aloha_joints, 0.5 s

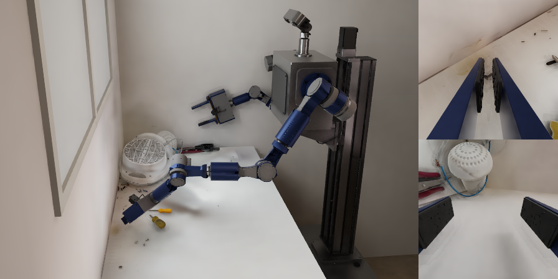R joints 79 -100 -70 -132 -158 -54 62, 394 -404 186, 94 -1 -35, 35 3 94, 86. L joints -126 -80 104 -57 -45 51 41, 702 332 41, 59 -44 -68, -59 -80 1, 9. Camera 557 1775 858, -10 -93 -34, -99 10 0
[-2.197, -1.400, 1.821, -0.988, -0.789, 0.887, 0.708, 0.10, 1.373, -1.751, -1.222, -2.311, -2.763, -0.934, 1.083, 1.00]

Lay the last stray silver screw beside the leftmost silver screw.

[-1.961, -0.998, 1.890, -1.311, -1.149, 0.911, 0.740, 0.02, 1.373, -1.751, -1.222, -2.311, -2.763, -0.934, 1.083, 1.00]
